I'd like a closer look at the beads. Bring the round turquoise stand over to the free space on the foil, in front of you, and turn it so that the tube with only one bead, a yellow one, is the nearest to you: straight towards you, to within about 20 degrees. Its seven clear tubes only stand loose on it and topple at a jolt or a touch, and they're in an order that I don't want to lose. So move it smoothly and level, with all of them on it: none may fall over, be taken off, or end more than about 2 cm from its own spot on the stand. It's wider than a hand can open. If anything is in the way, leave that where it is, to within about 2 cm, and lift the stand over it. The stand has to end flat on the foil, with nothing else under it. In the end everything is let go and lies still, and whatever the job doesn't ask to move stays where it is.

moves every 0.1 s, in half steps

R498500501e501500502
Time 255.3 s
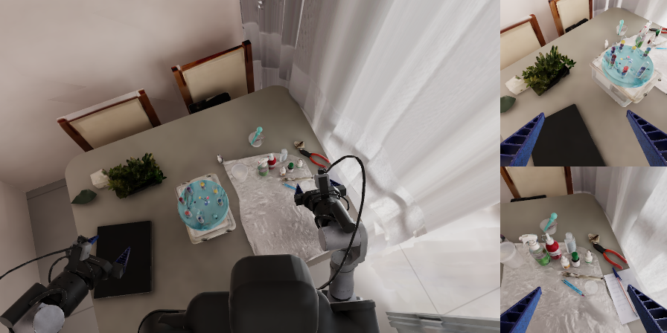C568 R547779348483558579598500521104e562776244 L393751292526558577595500468104e399711178

R490498503499500503500e502500503
R480496505500498507500e503498510
R469494506500498512500e504498511
R461492509497498515500e507496517
R449490508496496516500e509496523
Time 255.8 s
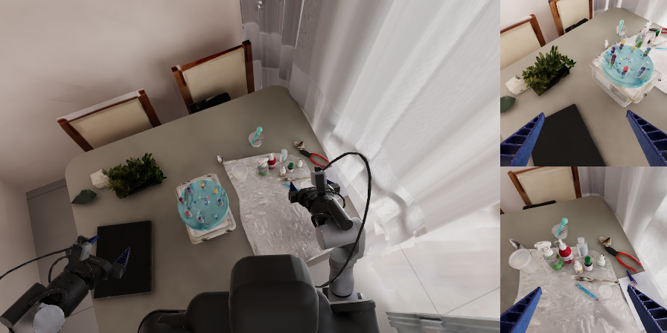C568 R541778350477557579597509522104e563775247 L393751292526558577595500468104e399711178

R444490507495496519500e509494525
R437490506494494522500e510492526
R431488505492494523500e511492531
R428486502489496525500e511488535
R425486497486496524500e513486539
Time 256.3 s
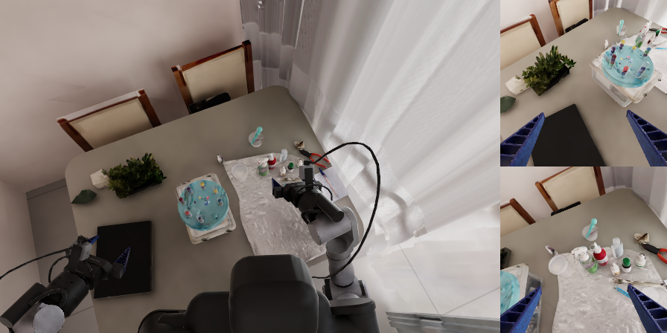C568 R522774350460556573591533524104e566773255 L393751292526558577595500468104e399711178

R424488493484494525500e513484539
R424492488482494524500e513484539
R428494486478498522500e515480542
R427494482474498522500e514478545
R431498477471498521500e513476543
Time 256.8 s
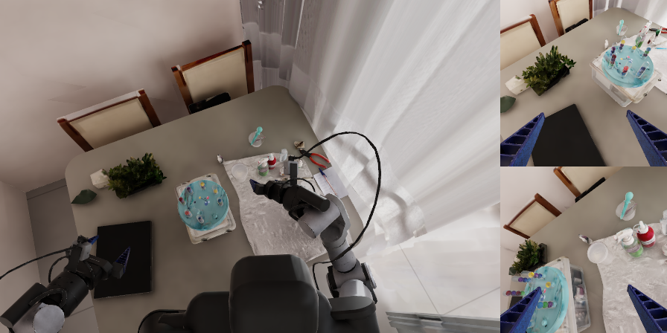C568 R502772346445559559580558516104e570768266 L393751292526558577595500468104e399711178

R439500475470502520500e515474542
R445502472468504516500e515472542
R453506470466504513500e513468543
R460508470463506512500e513466543
R467510471461510509500e512464541
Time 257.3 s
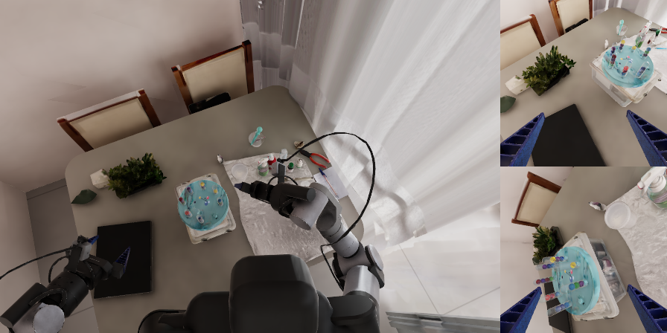C568 R489773338438567541570570489104e574760277 L393751292526558577595500468104e399711178

R474510471461514504500e510462541
R481512472460516502500e510460538
R488514475460518502500e514458536
R495512480461522500500e512458532
R501510481463524496500e509458532
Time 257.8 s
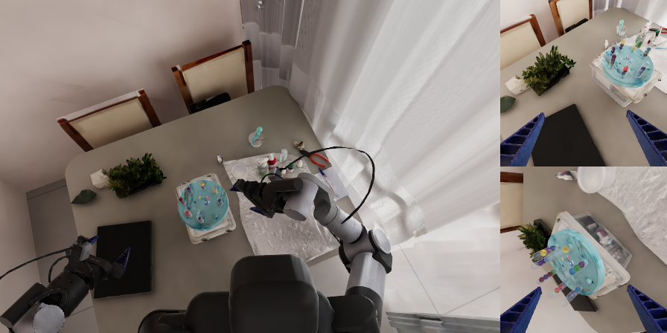C568 R485776331441577525563563455104e576750286 L393751292526558577595500468104e399711178

R506510483463526496500e510456529
R511508487465528495500e510458526
R514506492465530492500e508458526
R515504494468530493500e507458524
R519504496468530493500e508458518
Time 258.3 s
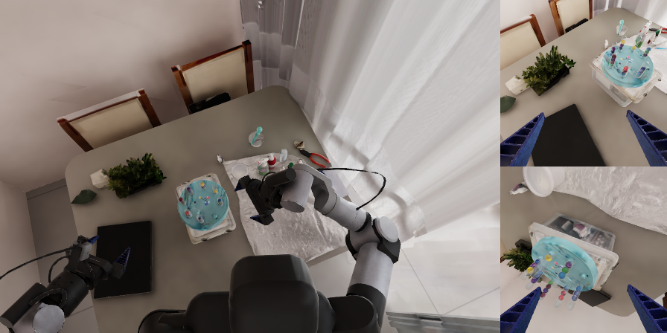C568 R488777326451587511547536419104e579738293 L393751292526558577595500468104e399711178

R520500498471530494500e507460517
R519498501474532492500e506462515
R517496502477530492500e505464513
R518496503478528494500e506468510
R517496506481526495500e505472509
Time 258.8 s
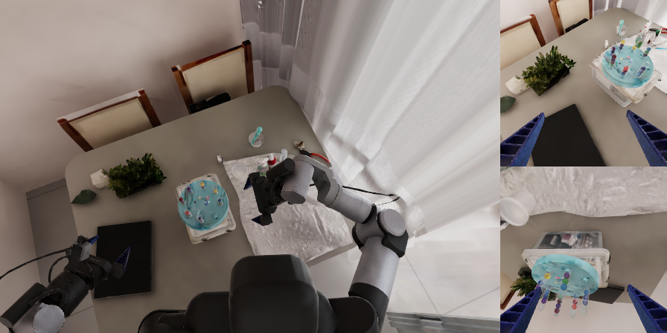C568 R492776326458591502523513404104e581729296 L393751292526558577595500468104e399711178

R515496505483524494500e504474507
R512494505485522495500e503476505
R512494505489518497500e505482504
R510496506492514498500e504486502
R507498505494512497500e501490502
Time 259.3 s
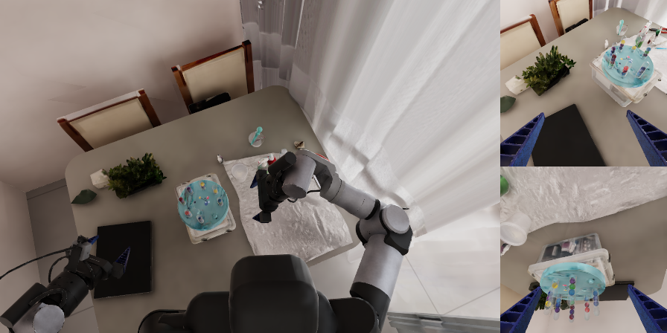C568 R495775327461592499507501400104e582724297 L393751292526558577595500468104e399711178

R504498502496506498500e501494502
Re502496499
hold
hold
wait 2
L501502502e498504501
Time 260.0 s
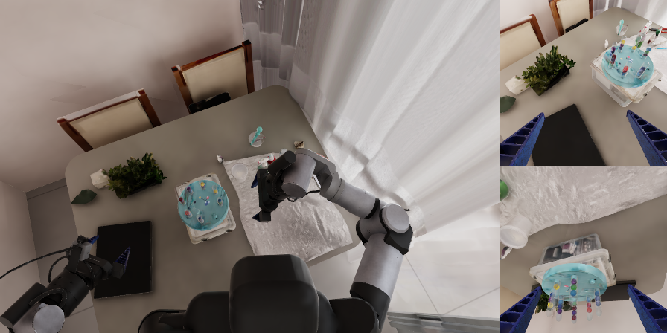C568 R496775327462593498505500400104e581723298 L393751292526558577595500468104e399711178

L506510506499504498500e492512507
L516520512500510496500e484526516
L523530519499514494500e477538527
L529538527499516494500e471548538
L537544532499520494500e469554546
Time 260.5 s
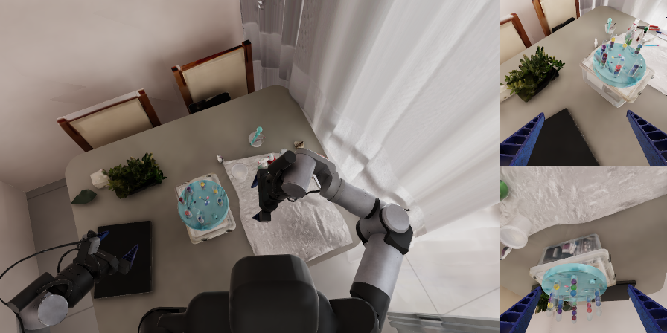C568 R496775327462593498505500400104e581723298 L399758297537557573590496457104e394719185

L546548536496526493500e465556559
L552550539494528497500e462554570
L556550542493532500500e465552580
L561550541492534502500e468546588
L556550542492536507500e472538592
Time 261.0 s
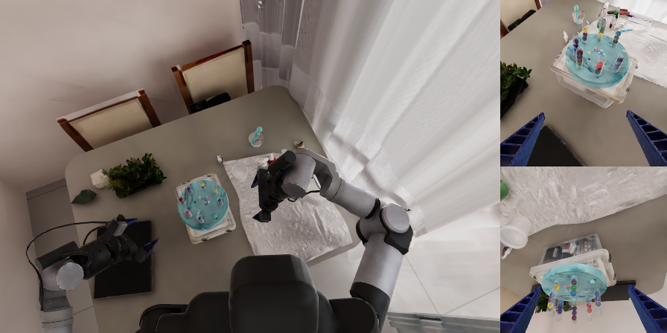C568 R496775327462593498505500400104e581723298 L413772306556562556575492434104e385732204

L551546537491536512500e475528597
L543542535490534515500e480518597
L534536531490534519500e484508597
L520530530490532522500e488500592
L510524529492528523500e492492586
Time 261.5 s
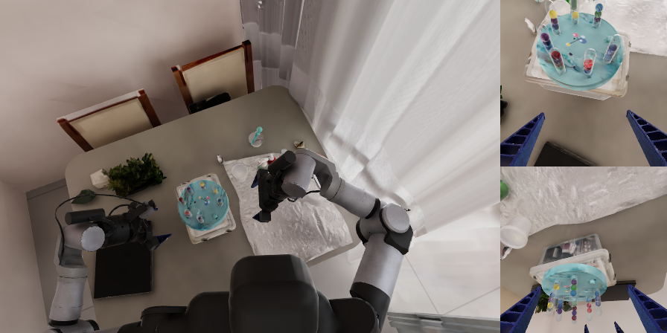C568 R496775327462593498505500400104e581723298 L421781313558574533554495416104e381735227

L499518526493522525500e495486572
L491512521493518525500e497482564
L487506521494516522500e500482556
L485504518495512519500e501484546
L486502512496508514500e501486530
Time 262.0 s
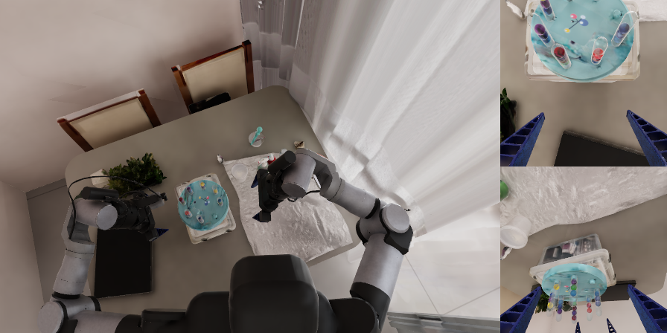C568 R496775327462593498505500400104e581723298 L419784319545587520540500408104e380731242

L492500507498504508500e500492516
L495500503e500496507
hold
hold
hold
hold
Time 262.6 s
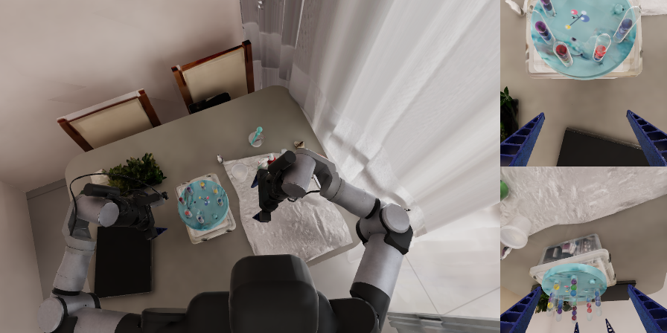C568 R496775327462593498505500400104e581723298 L418784320543588519539500408104e380730244

R493508504 L501504502499502503460
R483516507502498499500 L503510505499504505460
R484514505 L505508504499504505460
R484514505501496497500 L506508503499502505460
R483518510 L506510506497504506460
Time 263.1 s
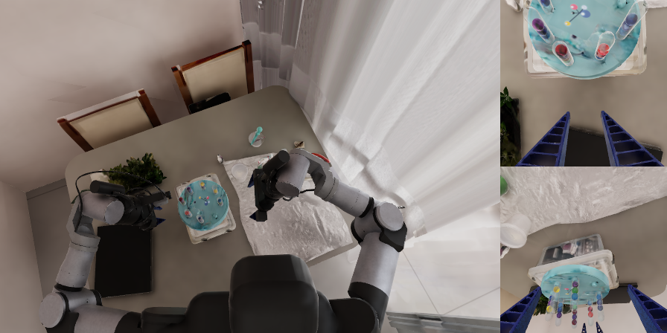C568 R492778329463593498507501400104e578724299 L419787321539590516536501407033e381730247

R480520509501496497500 L507510505497506506465
R480520509501494497500 L506510506500504507481
R481516507 L506510503499502505500
R482516508501498497500 L507508505499504505500
R480518509501496497500 L507510508497504506500
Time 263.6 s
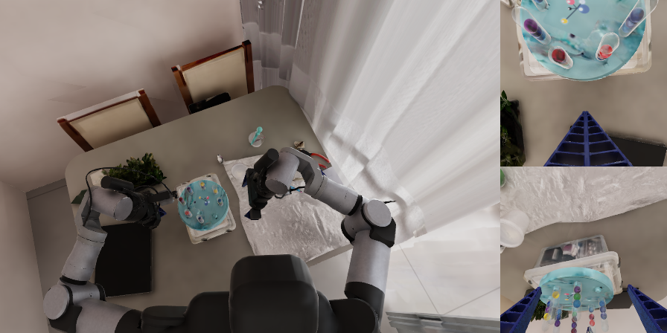C568 R487783331466594497511501401104e571726301 L420789322534593513533501406002e382731251

R480518509 L507510505497504506500
R481520511501496497500 L507510505497504506500
R483516507 L506510506499504505500
R483516507501496497500 L506510506499504505500e502490515
R483518510 L505510504497504506500e503488517
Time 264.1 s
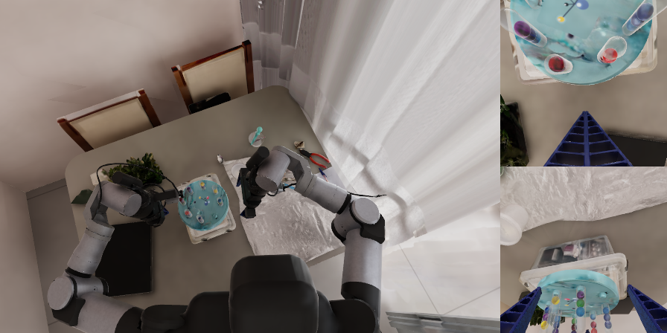C568 R483788333468595496514501401104e564726302 L421792323529595510529501404002e384730256

R477518509501496497500 L506510506498504508500
R480520509 L507510508500504507500
R483516507501496497500 L507508505499504505500
R484518509 L505510504499504505500
R480518509501496497500 L506512506497504506500
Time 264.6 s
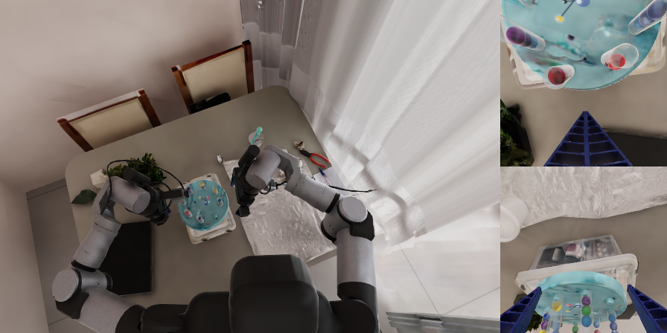C568 R479792334470595495517501402104e557727302 L422794325524597508526502404002e386731259

R480520509 L507512505497504506500
R480518509501496497500 L508510507497504506500e506488518
R484516509 L505508504499504505500e503484517
R482516508501498497500 L504508507500504507500
R482520508501496497500 L506510506500504507500
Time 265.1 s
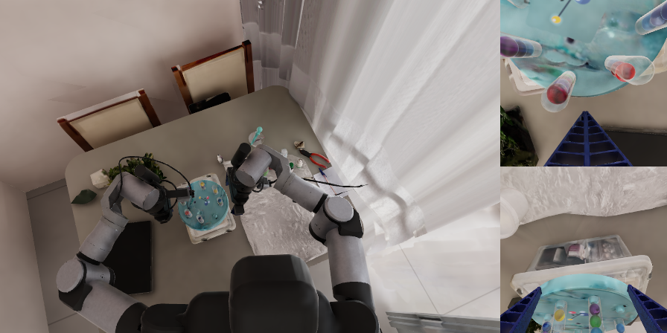C568 R474796337472596495520500402104e549727302 L423797326518598505523501403002e387729264

R485514506 L506508503
R490512503 L508510502
R487512498500500504500 L512512505500500496500
R485510497499498505500 L514508504500500493500e499494503
R486504496499500505500 L513504502e498492501
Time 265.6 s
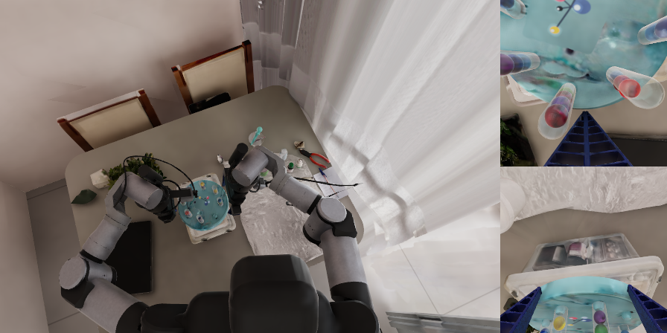C568 R470800337470595494522501402104e544728301 L426799327520598505522500402002e389730265

R486498496 L508500502501500497500
R488498495499498503500 L512498505
R485496495 L514498504
R484494493499500503500e498490504 L514496504502500496500
R488496495e502490503 L511498503
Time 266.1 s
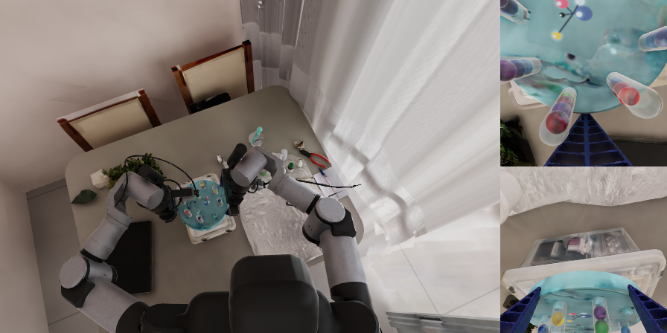C568 R468799336469595493522500402104e544727301 L427799327520598505522501403002e389730266

R484494496500498504500 L515498503
R480494493 L518496503501502495500
R479492491 L521496504501504495500
R479488491 L521492504
R479482491 L520486502
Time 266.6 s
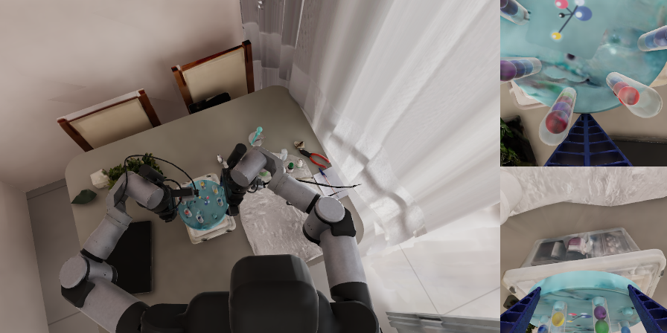C568 R468799336469595493522500402104e544726301 L427799328520598505522501402002e389730266

R479472491500498504500 L520478502
R480466493500498507500 L520470502501502495500
R480468493500498507500 L520472502501502495500
R480474493500498504500 L520478502
R479482491 L520486502
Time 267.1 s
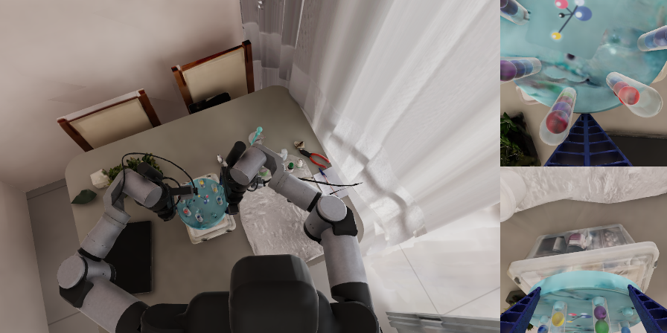C568 R468795336470595493522500402104e544725302 L427794327520598505522501402002e388728266

R479486491500498507500 L518492503
R479490491500498507500e499490503 L520494502501502495500e498492501
R479490491499498505500e498490501 L520494502501502495500e498492501
R481490495 L521496504501502495500
R480490493 L521496504501502495500
